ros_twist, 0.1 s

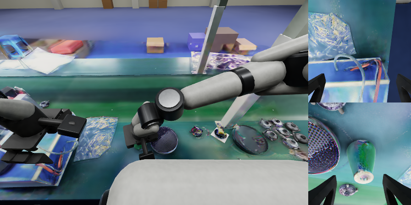R 276 115 106, 21 8 -98, -30 95 1, 56. L 206 327 216, -1 -1 -100, -100 1 1, 89. Base. Camera 64 60 528, 69 1 -72, 1 -100 -1

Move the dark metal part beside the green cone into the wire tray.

right_twist: {linear: {x: 0.005, y: -0.003, z: 0.000}, angular: {x: -0.01, y: -0.01, z: -0.03}}
right_gripper: {position: 0.057}
left_twist: {linear: {x: 0.000, y: 0.000, z: 0.000}, angular: {x: 0.00, y: 0.00, z: 0.00}}
left_gripper: {position: 0.089}
cmd_vel: {linear: {x: 0.000, y: 0.000}, angular: {z: 0.00}}
